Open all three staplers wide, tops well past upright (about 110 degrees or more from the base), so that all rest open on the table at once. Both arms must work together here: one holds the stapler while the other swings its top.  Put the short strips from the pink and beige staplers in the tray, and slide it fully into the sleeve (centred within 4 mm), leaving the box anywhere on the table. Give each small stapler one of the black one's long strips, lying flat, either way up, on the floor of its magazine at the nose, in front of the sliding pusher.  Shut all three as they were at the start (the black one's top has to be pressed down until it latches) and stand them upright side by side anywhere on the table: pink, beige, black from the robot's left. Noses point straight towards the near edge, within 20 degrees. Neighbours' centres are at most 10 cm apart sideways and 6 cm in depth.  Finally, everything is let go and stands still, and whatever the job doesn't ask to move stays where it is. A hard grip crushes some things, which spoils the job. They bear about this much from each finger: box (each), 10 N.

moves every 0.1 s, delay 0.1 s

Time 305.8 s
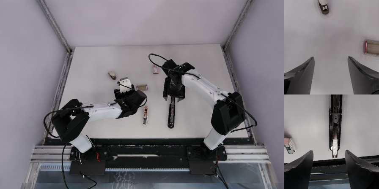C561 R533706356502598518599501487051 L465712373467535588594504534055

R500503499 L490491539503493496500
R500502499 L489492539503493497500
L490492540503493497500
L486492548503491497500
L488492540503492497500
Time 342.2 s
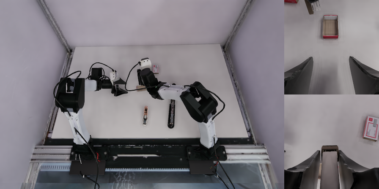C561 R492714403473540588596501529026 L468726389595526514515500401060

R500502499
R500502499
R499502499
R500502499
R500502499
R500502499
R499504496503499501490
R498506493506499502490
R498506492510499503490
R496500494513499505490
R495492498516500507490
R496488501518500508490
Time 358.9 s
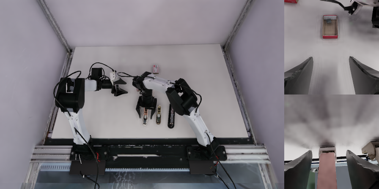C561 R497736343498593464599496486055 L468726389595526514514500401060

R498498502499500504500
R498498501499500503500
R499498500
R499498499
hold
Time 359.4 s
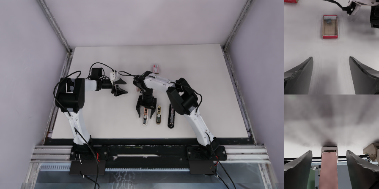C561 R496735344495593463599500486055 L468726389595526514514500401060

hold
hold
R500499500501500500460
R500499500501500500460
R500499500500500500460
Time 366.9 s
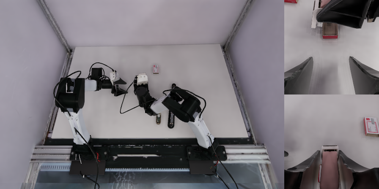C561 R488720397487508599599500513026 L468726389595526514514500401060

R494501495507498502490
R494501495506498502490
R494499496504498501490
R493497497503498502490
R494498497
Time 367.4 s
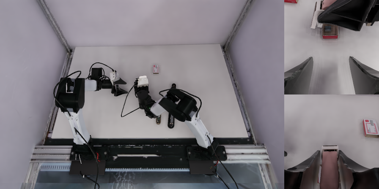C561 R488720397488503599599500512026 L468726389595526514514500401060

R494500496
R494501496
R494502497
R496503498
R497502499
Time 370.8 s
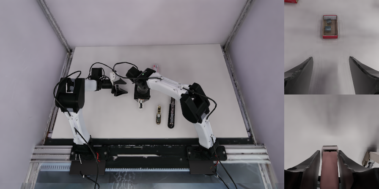C561 R490718362491597522600509497026 L468726389595526514514500401060

R518504459465505495490
R518507459464506495490
R517509460464506495490
R516511464468505496490
R514511468472505496490
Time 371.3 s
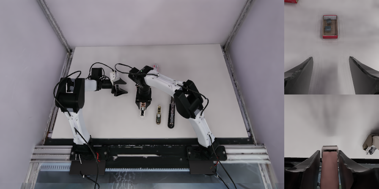C561 R493725351494599484599505491026 L468726389595526514514500401060

R512507473477504497490
R512504476480503497490
R512504480484502497490
R513504483487502496490
R514504485489502496490
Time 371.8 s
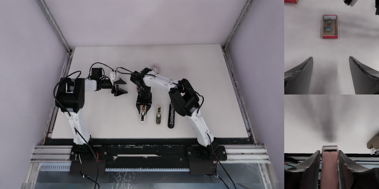C561 R493729347492596472599505489026 L468726389595526514514500401060

R513505487490502496490
R512506489491502496490
R512505490492502496490
R512503490492502496490
R512500490492502496490
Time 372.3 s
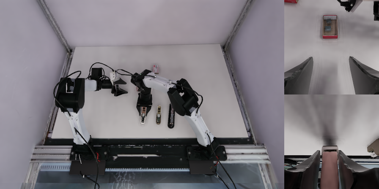C561 R493733346493595469599504489026 L468726389595526514514500401060

R512498491492502496490
R512497490492502496490
R512497490492502496490
R512496490492502496490
R512497490493502496490
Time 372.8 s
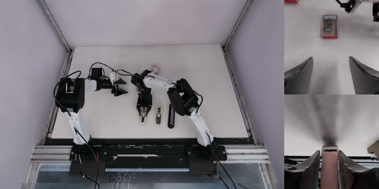C561 R493733346492595468599504488026 L468726389595526514514500401060

R511497490493501496490
R508498491495501496490
R504497494497500498490
R501498497
hold
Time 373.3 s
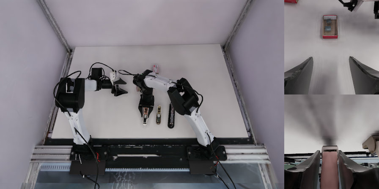C561 R496732343495593463599500486026 L468726389595526514514500401060

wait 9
R500503502
R500506502
R499509502
R499511501
R499510501
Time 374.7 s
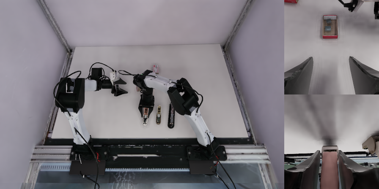C561 R496733343495593463599500486026 L468726389595526514514500401060

R500509501
R500507501
R500506500
R500505500500500499530
R500505500500500499530
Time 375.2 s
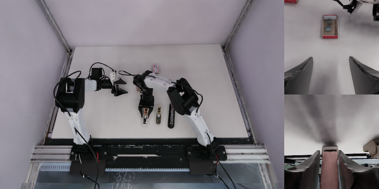C561 R496734344494593463599501486026 L468726389595526514514500401060

R501505500500500499528
R501503501
R500502501
hold
hold
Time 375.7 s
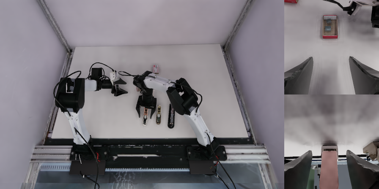C561 R496735344495593463599500486055 L468726389595526514514500401060

R500492501504500499500
R500484501507499499500
R501470505514499498500
R502456508520500498500
R503451522526500499500
R507453535529500500500
R508468533523500499500
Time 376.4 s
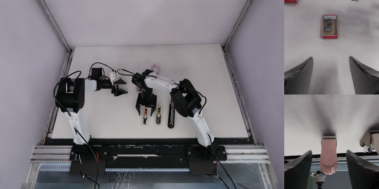C561 R497726347497598479599501488055 L468726389595526514514500401060

R510480541524500498505
R510485548526500499505
R507484544524500501500
R508481549526499502500
R510480551528498501500
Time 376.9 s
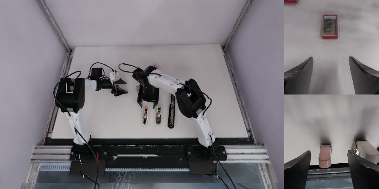C561 R500726356501600496599499488059 L468726389595526514514500401060

R508481543524497501500
R509481548527497500500
R510481552529497500500
R508481544525498501500
R508478550528498501500
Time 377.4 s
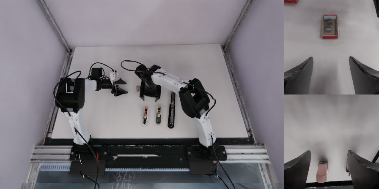C561 R505727369503598519600499491059 L468726389595526514514500401060

R508476556530498501500
R506476548527498501500
R507474552529498501500 L507499501499501504500
R507473557531498501500 L515498501498501508500
R505472549528499502500 L514498503499500508500
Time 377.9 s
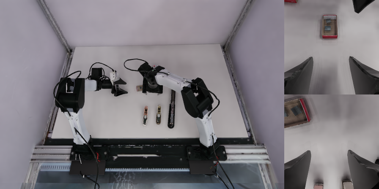C561 R508728381503592539600499494059 L468726388595528513514498401060

R506470555530499502500 L522496505500500512500
R507468558533499502500 L525494507499499516500
R505467550529499502500 L520492509500498514500
R506466555531499502500 L519490509500498514500
R505463558532499502500 L512493507499496513500
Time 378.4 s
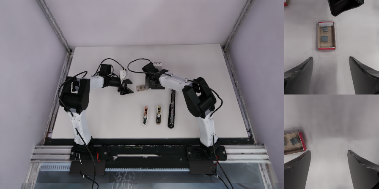C561 R512729394503582557600499497059 L479726388591540509510499400060

R504464552530500502500 L507492508499496511500
R504465550529501502500 L503491508501496508500
R503467546527501502500 L501492505501497505500
R503470543526501502500 L499493504501497503500
R504474539523501501500 L499491505502498502500
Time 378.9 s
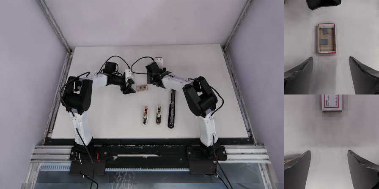C561 R514728405500569572600500499059 L481726389587548510512498401060

R504476533520502501500 L500490505502498501500
R503480529517502501500 L500490505503499501500
R503485524515502501500 L500489505503499501500
R503488522514502501500 L501490505503500500500
R504489521513502500500 L501492504
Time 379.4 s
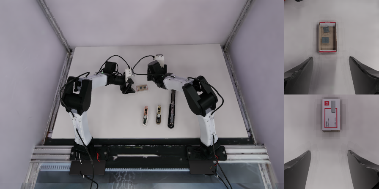C561 R515726412499559581600500501059 L480725390586549512514499401060

R504488522513502500500 L501497501
R504486521513502501500 L501502499
R504484518511503501500 L500502498
R503484515510503501500 L500502499
R502483513509503501500 L500502499
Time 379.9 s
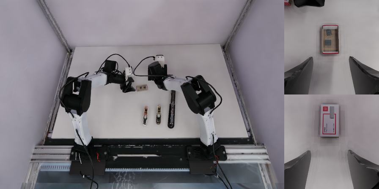C561 R515727415499555584600500502059 L480724391586549512514500401060

R502483513509503501500 L500502499
R502484512508503501500 L500502499
R502486510507503501500 L500502499
R501489508505502501500
R501492505503501501500 L500502499
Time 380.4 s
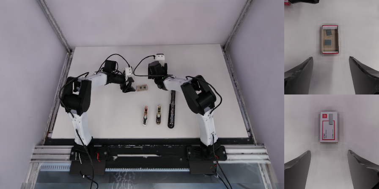C561 R516725417500550586600500500059 L480724391586549512514500401060

R500495503
R499497501
R499498500 L500502499
R498498500
R498498500
R498498500
R498498500
R499498500
R499498500
R499498500
R498498500
R498499500
R498503504 L505507500
R498507508 L509513501
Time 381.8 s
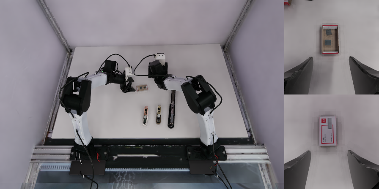C561 R516724418501548587600500499059 L480724391586549512514500401060

R497513512 L514519502
R498520514 L516525502
R499521510 L511525501497498501500
R499520509 L508524502497497502500
R497514509 L506520503497496502500
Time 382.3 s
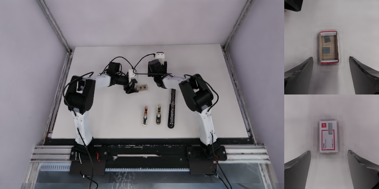C561 R516728422502549587600500498059 L486728390587548510511501401060

R496511511 L506519505498496502500
R496510510 L505519504497497502500
R497511508 L502516503497497502500
R497511508 L500514503497497502500
R497511509 L499510503498497502500
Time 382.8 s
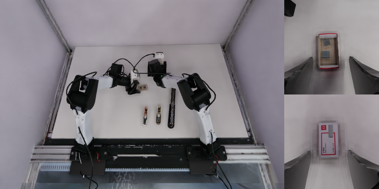C561 R515730425502549587600500498059 L488731391587547511512501401060

R497511509 L499510503498497502500
R497509507 L499510502498497502500
R498507505 L499511501497497502500
R498506503 L499510501497498502500
R498505503 L499508500498498501500
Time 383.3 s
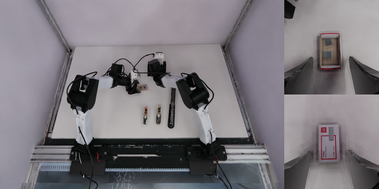C561 R515732426502549587600500498059 L488732392587548512513501401060

R498505503 L499504500
R498505502
R498505502
R498503501 L500498500
hold
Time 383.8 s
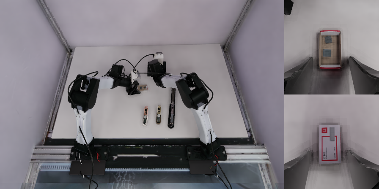C561 R515733427501549587600500499059 L488734392586549513515500401060

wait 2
L500498500
L500498500
L500498500
L500498500
L500497500500501500495
L500497501500501500495
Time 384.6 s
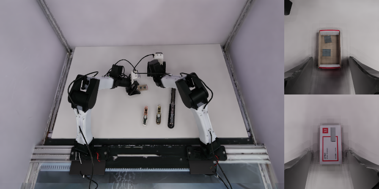C561 R515733427500549587600501500059 L488734391586549513515499401059

L500497500500501500494
L500497500500500500494
L501497501500500500495
L501497501501500500494
L501497501501500500494
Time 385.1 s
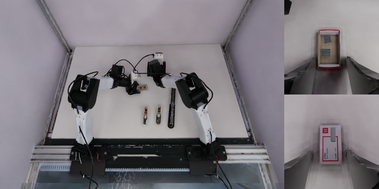C561 R515733427500549587600501500059 L487734391586549512515499401050

L500497501501500500494
L501497501501500500494
L501497501501500500494
L501497502501500500494
L501497502501500500494
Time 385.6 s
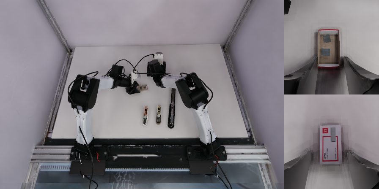C561 R515733427500549587600501500059 L487734391586549512515499401041

L501497502501500500494
L501497502501500500494
L500497502
L500497502
L500497502
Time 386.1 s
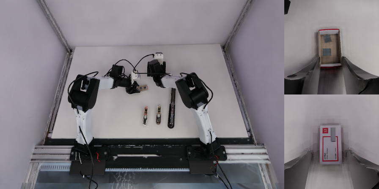C561 R515733427500549587600501500059 L488734391586549512515499401035

L500497502
R501500500501500500495 L500489502
R501500500501500500495 L500482501
R501492499501499500494 L501480499500495501500
R501483499501499500494 L501483496500489503500
R501477493501492500495 L501499494498488503500
R501472487500485500494 L499518491496489503500
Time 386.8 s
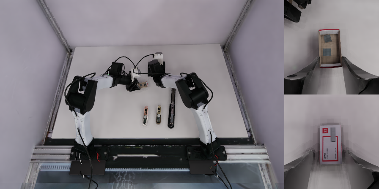C561 R515733427500549587600500501050 L489725391585550518519503402035

R500470482501478500494 L497530495495492502500
R500471480501474500494 L495533497495493502500
R497478480502471500494 L496528498496495501500
R494485478502469500494 L496528496495497501500
R493488477502468500494 L496529494494498501500
